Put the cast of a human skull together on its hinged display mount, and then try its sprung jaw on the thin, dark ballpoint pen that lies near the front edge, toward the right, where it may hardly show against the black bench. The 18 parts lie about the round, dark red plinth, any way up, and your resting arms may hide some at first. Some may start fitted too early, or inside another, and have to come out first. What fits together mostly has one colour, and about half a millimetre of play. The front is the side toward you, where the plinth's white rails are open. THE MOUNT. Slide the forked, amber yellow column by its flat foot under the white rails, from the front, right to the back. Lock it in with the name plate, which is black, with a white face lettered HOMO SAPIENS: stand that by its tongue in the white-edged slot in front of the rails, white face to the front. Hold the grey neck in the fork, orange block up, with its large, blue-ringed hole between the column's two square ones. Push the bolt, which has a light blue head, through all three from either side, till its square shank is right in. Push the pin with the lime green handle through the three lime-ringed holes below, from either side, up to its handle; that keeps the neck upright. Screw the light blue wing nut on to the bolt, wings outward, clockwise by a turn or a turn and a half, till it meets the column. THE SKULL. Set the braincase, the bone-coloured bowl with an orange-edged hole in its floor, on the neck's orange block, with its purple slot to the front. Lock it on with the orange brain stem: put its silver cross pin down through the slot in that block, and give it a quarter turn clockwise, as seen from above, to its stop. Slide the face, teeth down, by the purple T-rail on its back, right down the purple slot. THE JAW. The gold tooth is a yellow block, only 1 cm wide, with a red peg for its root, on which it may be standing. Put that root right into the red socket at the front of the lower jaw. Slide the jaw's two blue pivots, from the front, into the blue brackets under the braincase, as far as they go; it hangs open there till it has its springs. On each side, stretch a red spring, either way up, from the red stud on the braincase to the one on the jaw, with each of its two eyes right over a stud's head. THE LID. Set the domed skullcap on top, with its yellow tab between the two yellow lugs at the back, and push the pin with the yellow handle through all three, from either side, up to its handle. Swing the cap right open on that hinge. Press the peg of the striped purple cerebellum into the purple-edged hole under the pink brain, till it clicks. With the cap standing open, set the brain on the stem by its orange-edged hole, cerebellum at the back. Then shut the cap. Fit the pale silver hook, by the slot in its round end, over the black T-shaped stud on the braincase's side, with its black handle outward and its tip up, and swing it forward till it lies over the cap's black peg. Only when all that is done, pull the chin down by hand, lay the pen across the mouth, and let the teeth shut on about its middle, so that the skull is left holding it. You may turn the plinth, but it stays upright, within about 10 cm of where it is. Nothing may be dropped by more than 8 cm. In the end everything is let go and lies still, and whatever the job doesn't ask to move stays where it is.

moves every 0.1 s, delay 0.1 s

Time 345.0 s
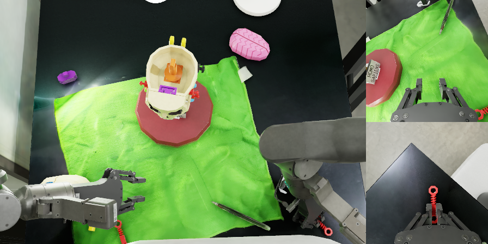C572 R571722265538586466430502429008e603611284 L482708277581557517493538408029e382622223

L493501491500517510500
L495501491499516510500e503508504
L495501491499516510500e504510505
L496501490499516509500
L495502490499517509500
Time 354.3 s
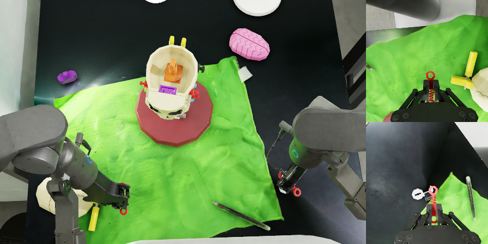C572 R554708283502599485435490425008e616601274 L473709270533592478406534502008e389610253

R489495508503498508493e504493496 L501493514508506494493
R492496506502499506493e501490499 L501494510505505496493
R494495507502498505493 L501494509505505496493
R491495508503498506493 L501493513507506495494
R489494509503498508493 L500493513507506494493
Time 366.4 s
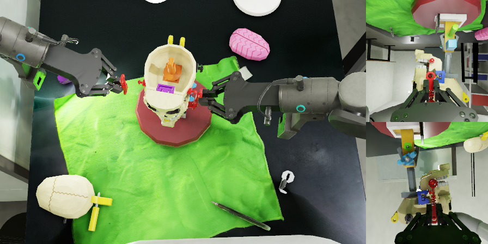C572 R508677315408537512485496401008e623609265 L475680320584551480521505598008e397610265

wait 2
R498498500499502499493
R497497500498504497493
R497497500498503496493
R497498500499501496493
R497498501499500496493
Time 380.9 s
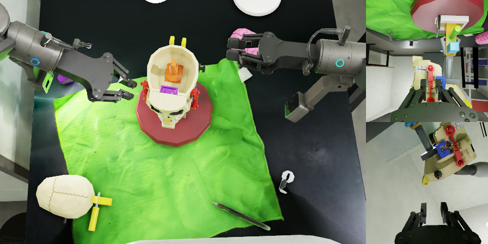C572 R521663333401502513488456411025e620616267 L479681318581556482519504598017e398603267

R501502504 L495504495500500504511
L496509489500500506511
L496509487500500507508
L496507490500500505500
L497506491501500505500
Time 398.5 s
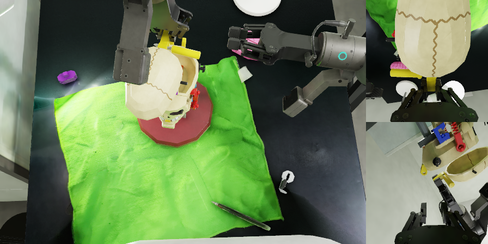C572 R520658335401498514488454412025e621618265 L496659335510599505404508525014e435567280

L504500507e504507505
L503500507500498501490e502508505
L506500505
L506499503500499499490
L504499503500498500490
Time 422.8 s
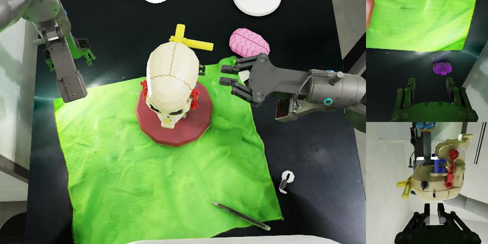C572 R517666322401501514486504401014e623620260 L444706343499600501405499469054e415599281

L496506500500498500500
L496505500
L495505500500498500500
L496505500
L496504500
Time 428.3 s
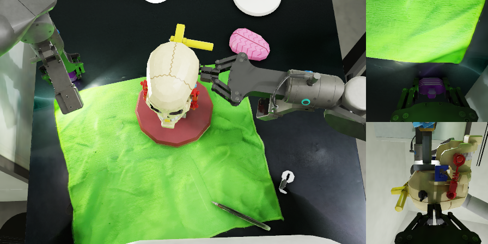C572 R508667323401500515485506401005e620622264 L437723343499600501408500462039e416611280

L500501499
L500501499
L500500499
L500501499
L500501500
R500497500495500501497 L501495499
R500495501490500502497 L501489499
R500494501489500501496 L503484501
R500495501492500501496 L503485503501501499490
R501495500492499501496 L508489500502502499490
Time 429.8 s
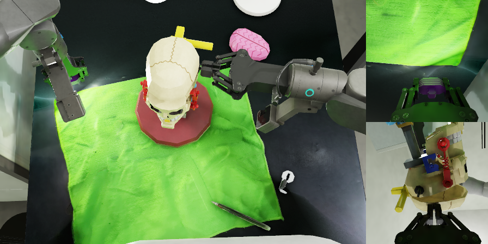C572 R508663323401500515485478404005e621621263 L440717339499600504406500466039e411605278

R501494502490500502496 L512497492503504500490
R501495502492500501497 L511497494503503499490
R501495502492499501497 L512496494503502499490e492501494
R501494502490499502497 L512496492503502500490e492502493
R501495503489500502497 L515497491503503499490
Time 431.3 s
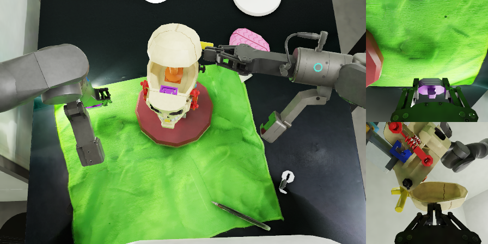C572 R509657327401499515490430429005e622620263 L454716324501598520402505479039e402604271

R500496505490500501497 L511497493503503500490
R500496505489500501497 L512497491504503500490
R500497504492500501497 L510497493503502499490e496505495
R500498504492500501497 L510498492503503499490e495506495
R500497505490500501497 L512497492504503499490
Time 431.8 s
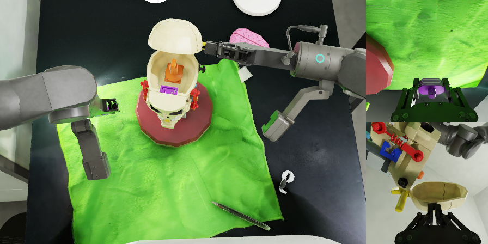C572 R509655329401499516492419443005e621619264 L458715320502597525402506484039e401605270

R500497506490500501497 L514497490504503499490
R500498505492499501497 L511498492503502499490
R500498505492500501497 L510499491503503499490
R500498505490500501497 L511498491504503500490
R500498506490500502497 L513498490504503500490
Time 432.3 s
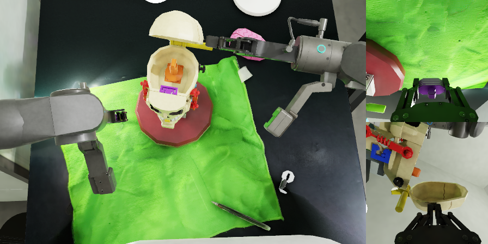C572 R510654332401499516494409458005e620619265 L463714316504595532401508489039e400606269

R500498505492500501497 L512498492503503499490
R500498505492500501497 L511499491503503499490
R501498506490500501497 L512498492504503499490
R501499506489500501497 L513499490503503499490
R500499505492500501497e497505501 L511499492503503499490e500507499
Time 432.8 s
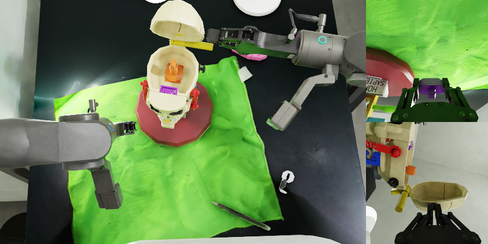C572 R510654334401499516497403475005e619619266 L468714311506592538401509494039e400607269

R500499505492500501497e497506501 L511499492503503500490e500508499
R500499506490500502497 L513498491503502499490
R500500506490500502497 L515497491504503499490
R500500505492500501497 L512498493503503499490
R500500505491500501497 L512499492502502499490
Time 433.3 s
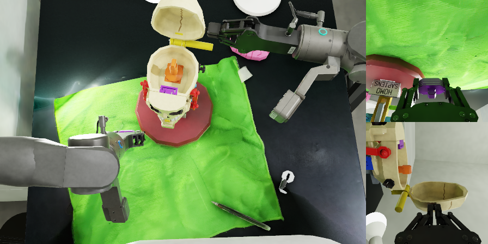C572 R510653336401498516500400492005e618621267 L473713307508590543400509499039e401611269

R500500506490500501497 L513498493503501499490
R500500506490500501497 L515498491
R500500505492499501497 L512498493502501499490
R500500503496499501514 L514498496
R500500502499500500512 L515499495501500500490
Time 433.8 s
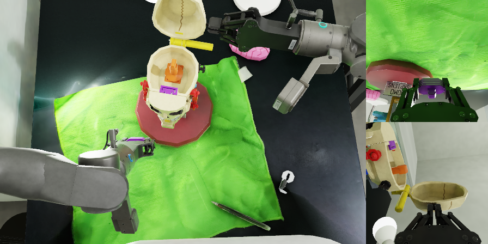C572 R511654339401498516503400507005e617621269 L479713303510588546401510501039e404613271

R500499501500501500509 L517497496
L515497498502500499490
R505500500 L515497499502499500490
R511501500 L516498497
R513501499 L518497498500499500490
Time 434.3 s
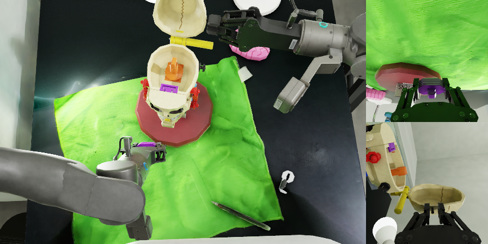C572 R511653339401498516503400508015e617621269 L484713301508587548400509500039e409616275

R512501500 L514498500
R510504501502499498500 L516498501500499500490e520496514
R510507502503499496500 L516498501499498501490e524494516
R511507504504500496500 L516497502500499502490
R510505503503500497500 L514497503500499502490
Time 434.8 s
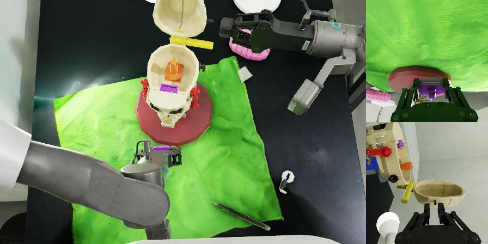C572 R517655338401501514500400505015e619620267 L492712299506588547400508497039e419616281

R507507505504499495540 L515498502499498502490
R505509507506498493540 L516499503498498502490e527491514
R504510508507498493540 L518498503498498502490e530487515
R503509506506499494527e497503502 L514496506500499502490
R502509506506499494515e498503502 L514498505498498502490
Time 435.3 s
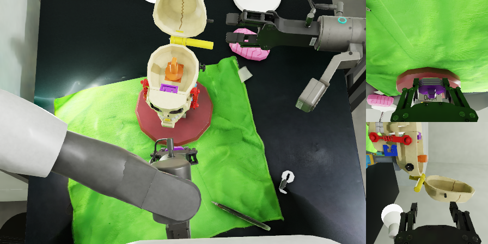C572 R520660340401511512489401496062e618619268 L498712299500590544400503494039e430614286

R502510506506498494506 L516499504496498502490e524489509
R503510507507498493500 L518499504496498501490e527486509
R503508507506498494500 L515497508499498501490
R503508506506498494500 L514499507497498501490
R503510506506498494500 L516500504495498500490
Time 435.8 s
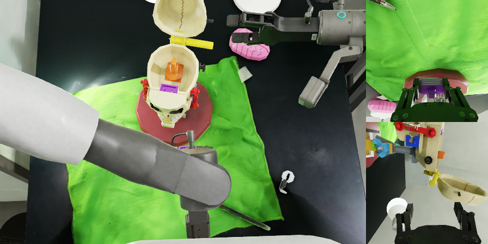C572 R522666343403521510477404485071e616619270 L505713299495592538401499490039e440612289

R503510507507498494500 L518500504494497500490e518493504
R502509506506498494500 L516500503495497500490e519490504
R502509506506498494500 L516498508495498499490
R503510507506498493500 L514501505492498498490
R503511507507498493500 L518501506492497497490
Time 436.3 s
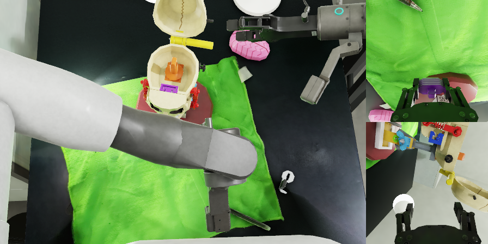C572 R523671345406532509467409475071e615619272 L511714300492596526401496486039e447611290

R502509506506498494500 L516501504493497497490e509498501
R502509506506498494500 L515501504492497496490e507498501
R503510507507497493500 L512501507491497496490
R503511507507497493500 L513501507490496495490
R502508506505498495500 L511500505493497496490
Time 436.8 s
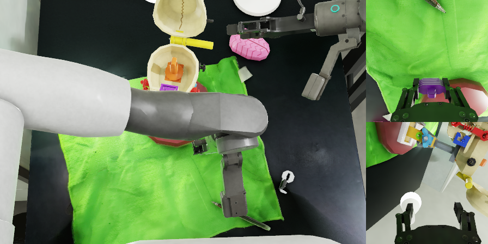C572 R525677348410543509457417463071e613618274 L517715300496599510402498481039e449613289

R502508506505498495500 L508505505496498497490
R503511507507497493500 L508510503496499498490
R503512507507497492500 L508512502496498498490
R502507505505498495500 L506508502497499498490
R502508506506498495500 L504502502
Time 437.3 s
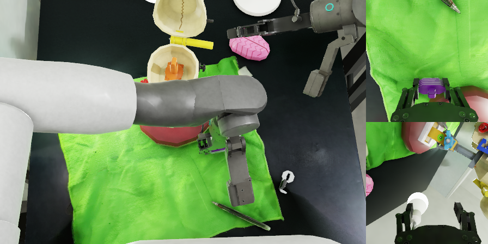C572 R527683351415552510450427454071e611617277 L520720302499600501402499479039e451617289

R503511507507497493500 L504499502
R503512507507496492500 L504498501
R502508506505497495500 L504498500e503494501
R502508505505498495500 L504498500e503494501
R504511506506497493500 L502498502
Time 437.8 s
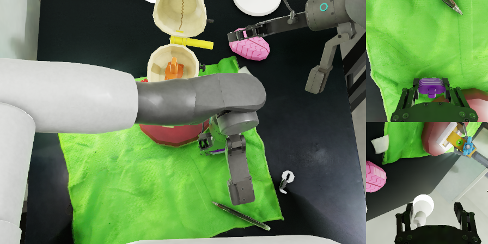C572 R529688354421560511445438444071e609616278 L521720302500600500402500478039e451617289

R503511507507496493500 L501499501
R501507506505497495500
R502508505505497495500
R503511507506496493500
R504513507506496492500
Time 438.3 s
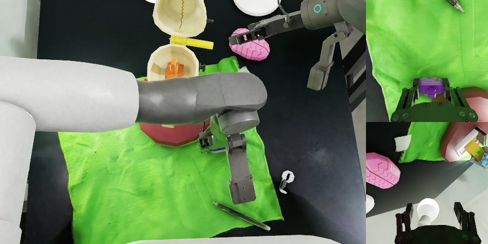C572 R531693356428568512442450436071e607616280 L521720302500600500402500478039e451616289

R502508506505497495500e496504501
R503508506505497495500e497504501
R502510506506497494500
R502512507507496493500
R501508504504496495500
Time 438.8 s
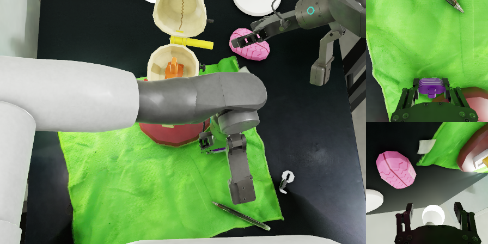C572 R533699359436575515441464428071e604616282 L521720302500600500402500478039e452616289

R502508505504497495500
R503509507506496494500
R503510506506496494500
R502508506505497495500
R503508506505497495500
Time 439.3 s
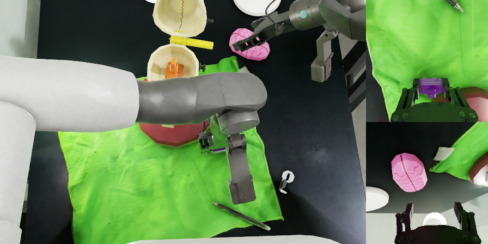C572 R534704362443580518443476421071e601616283 L521720302500600500402500478039e452616289

R502507505505497495500
R502507505504497496500
R501506504503497497500
R501505503503498497500
R501505503503498497500
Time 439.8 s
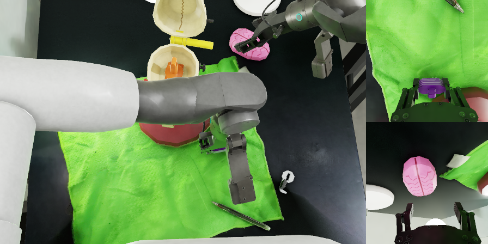C572 R536708364448583521445486418071e599617285 L521720302500600500402500478039e452616289

R500504502502498497500
R500504502502499498500
R501503503503499498500
R500503502502498498500
R500504501502498498500
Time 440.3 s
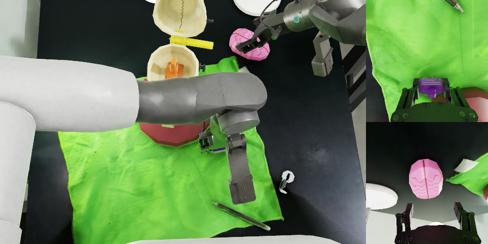C572 R537710365452584523446492416071e598617285 L521720302500600500402500478039e452616289

R500503502502498498500
R501504501
R500503501502499498500
R501504502502499498500
R499504501501498498500
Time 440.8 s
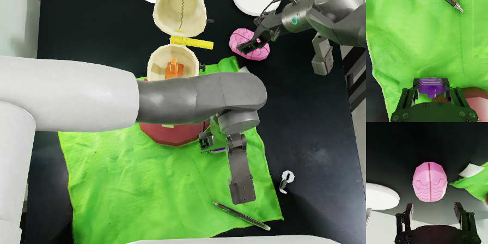C572 R537712366454585524448496415071e598617285 L521720302500600500402500478039e452616289

R500504501502498498500
R500503501
R500503501502499498500
R501503501
R499502499
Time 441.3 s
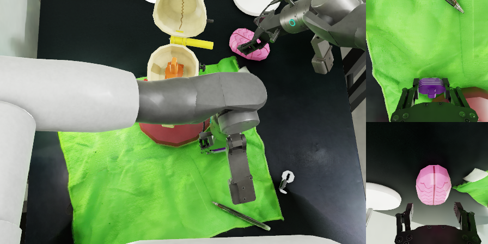C572 R538713367457586526450501414071e597617286 L521720302500600500402500478039e452616289

hold
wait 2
R497504500 L500502500
R496508501 L501504500501500499490
R496510502 L500505500
R497509503499499500500 L499506500500501499490
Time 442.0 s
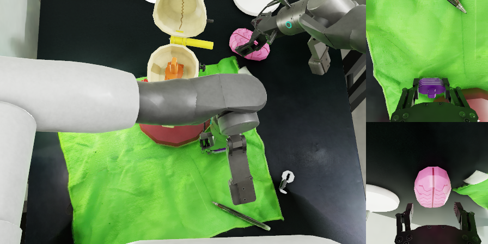C572 R536715367457586526450501413071e595619286 L522721302501600501402501479039e452616289

R497509502 L499504500
R497509503 L498502501
R497509502 L498501501500500500514
R496508502 L499501501500500500514
R497507502 L499497501500500500512
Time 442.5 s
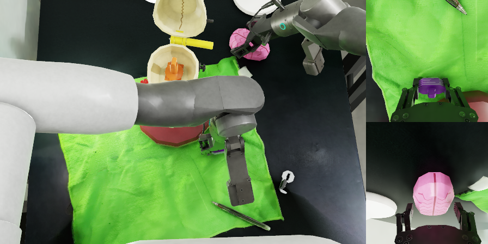C572 R535719368456586525451500413071e591621288 L521722302502600501402502479040e451617289

R497507502 L499493501
R498506502 L499491501
R499503501500500500460 L500491500
R500501500500500500460 L500492500
R501502499500501500460 L500492500
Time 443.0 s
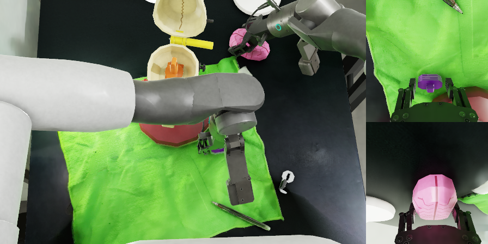C572 R533722369456586525451500413060e588623288 L521719302502600501402502480051e450615289

R501501500500501500460 L500493500
R501501499500500500460 L500493500
R501501499500500500460 L499494499
L499495500
L500496500
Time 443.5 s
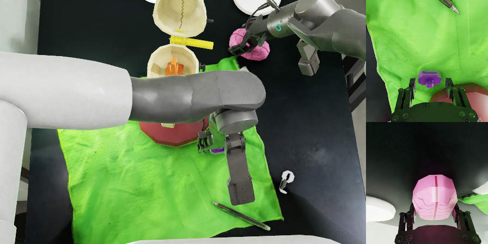C572 R533722369456586525451500413060e588623288 L521716301502600501402502480051e449614289

L500495500
L500495500
L500495500
L500495500
L499495500
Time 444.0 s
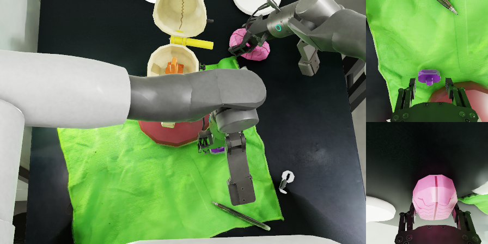C572 R533722369456586525451500413060e588623288 L521714301502600501402502480051e449612289

L499495500e501492501
L500495500e502491501
L499496500
L500496499
L500498500
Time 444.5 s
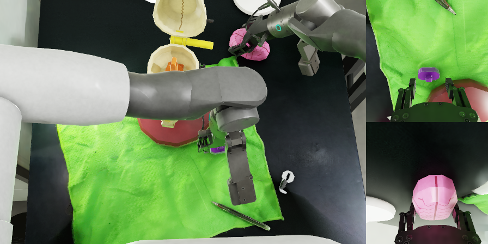C572 R533722369456586525451500413060e588623288 L521712301502600501402502480051e449610290

hold
hold
hold
R501495500 L495499499504502501485
R501489499 L492498497508505501485
R500483501 L490498495510506500490
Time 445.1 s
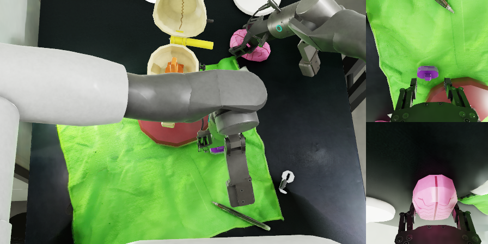C572 R534721368456587525450500413060e589623288 L520712301501600505402502481043e448609290

R497484502 L492499496508505500500
R495486499500501501490 L490499496507505500500
R494488493500503501490 L488499497509506499500
R493487491500503502490 L485499496510507499500
R493489494 L490500495506505500500
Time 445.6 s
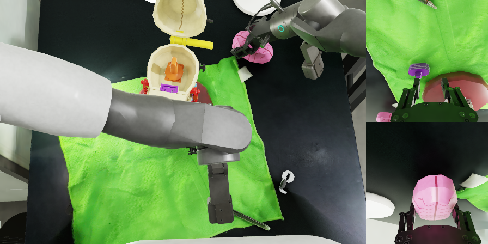C572 R534718365458587525448499415060e594620287 L515711300504598521401506492038e444605290

R493490495500502501490 L490500496506504500500
R494491493500504501490 L488500498508506498500e486500497
R493491490500504501490 L484500495508507499500e483500497
R494493492501503501490 L487501494506505499500
R493493491501503501490 L489501494506505499500
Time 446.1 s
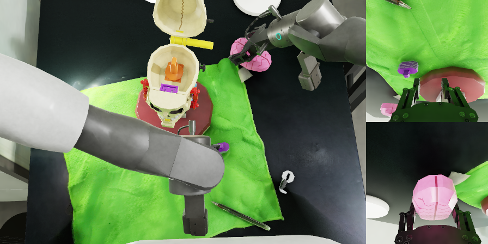C572 R533716360459587526443498418060e599619284 L509711299509594534400509503038e438603289

R494493490500504500490 L487500497508506499500
R493492488500504501490 L484500496508507499500
R493493491500503501490 L487500495506506500500e486503496
R494494491500504500490 L487500495506505500500e483507495
R493492491501505500490 L487501494506506498500
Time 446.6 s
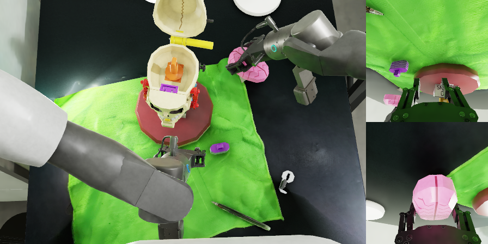C572 R532715354462588528437498423060e603620281 L503710299515588545402510515038e433602288

R492492488501505501490 L484502493507507498500
R493493491500503501490 L487501495506505499500
R494493491500503500490 L487501495505505500500e479510491
R495492492500505499490 L487499496506506499500e472513487
R493492488500505499490 L483501492505506499500
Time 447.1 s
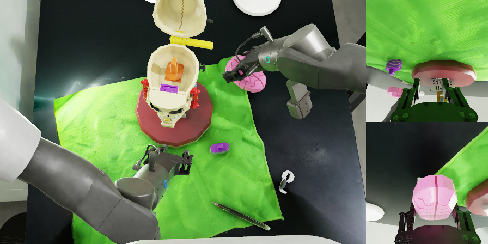C572 R530714348466589531431498427060e606621279 L499709298523581553404510526038e426604286

R494492492501504500490 L487501493504505499500
R494493491500504501490 L488499494504504499500e476508486
R495493490500505500490 L489497494504505499500e470510481
R493493489500505499490 L485498491503505499500
R494493492500503500490 L490498493503504498500
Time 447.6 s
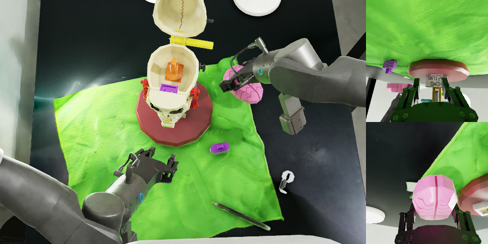C572 R529712341471590533424499435060e608623277 L492708295531575558408509537038e413608279

R494493492501503500490e502508495 L494499496e482508485
R495494491501505500490e502509494 L499500498e482513484
R492494487500505501490
R494493492501504501490
R495493492501504500490 Le489510488
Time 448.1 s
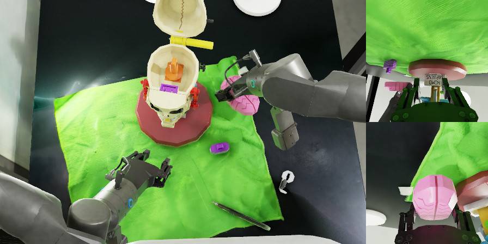C572 R527711335475591534419500441060e608626275 L489708294534574559409510540038e406610274

R495494490501505500490 Le486513484
R493494488501505500490
R494494492501503500490
R494493492501504500490 Le488513484
R494493490501505500490 Le485516480
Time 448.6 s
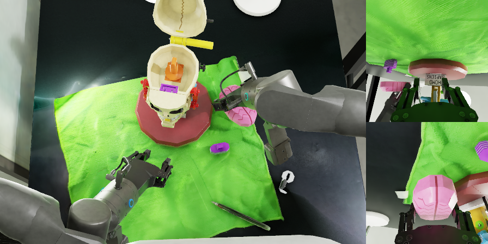C572 R527710329480591537415503448060e608628274 L490708294534574559409510540038e403613271

R492493487500505499490 L498500500
R493494492500504499490
R492493492500504500490
R494493490500506499490 Le490512484
R492492488500506498490 Le490513483
